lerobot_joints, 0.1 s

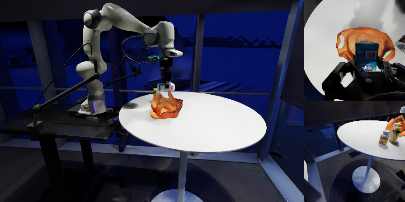R joints -13 7 -6 -112 0 119 -36, 553 -190 194, 1 -1 -100, -31 95 -2, 58. Camera 626 -1136 435, -15 93 -33, 99 16 -1
{"j1.pos": -13.3, "j2.pos": 7.4, "j3.pos": -5.8, "j4.pos": -112.1, "j5.pos": 0.1, "j6.pos": 118.8, "j7.pos": -36.3, "grip.pos": 66}

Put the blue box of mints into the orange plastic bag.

{"j1.pos": -14.2, "j2.pos": 10.0, "j3.pos": -6.0, "j4.pos": -109.2, "j5.pos": 1.0, "j6.pos": 117.4, "j7.pos": -39.3, "grip.pos": 21}
